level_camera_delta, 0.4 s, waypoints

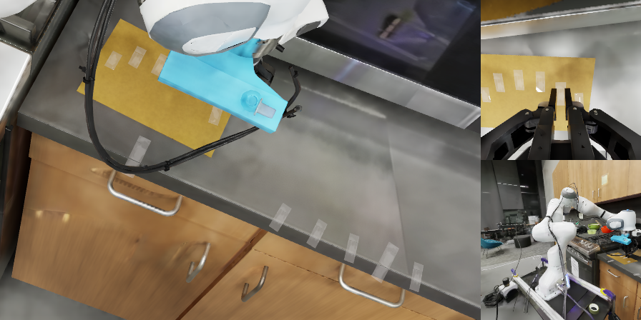R 212 819 515, 2 99 14, 94 2 -33, 13. Camera 1008, 27 86 43, 95 -30 0

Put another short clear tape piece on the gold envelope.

R504514503499503498487
